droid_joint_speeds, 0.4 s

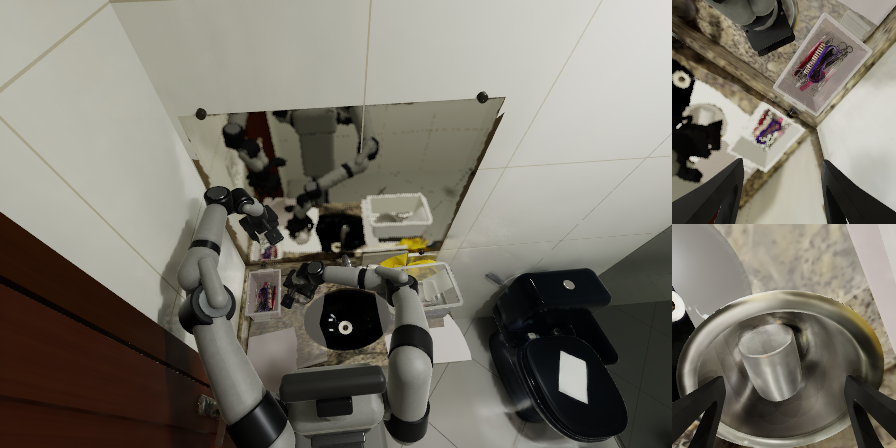R joints -60 9 -77 -84 -27 9 -71, 424 108 105, 5 5 -100, 50 86 7, 76. L joints -113 27 -109 -45 35 -54 -81, 476 194 416, 0 0 -100, -58 82 0, 48. Camera -93 -5 1182, 62 -4 -79, -8 -100 -2

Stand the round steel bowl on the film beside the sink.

[0.14, -0.15, -0.01, 0.30, -0.16, -0.26, 0.08, 0.02, 0.00, 0.00, 0.00, 0.00, 0.00, 0.00, 0.00, 0.46]
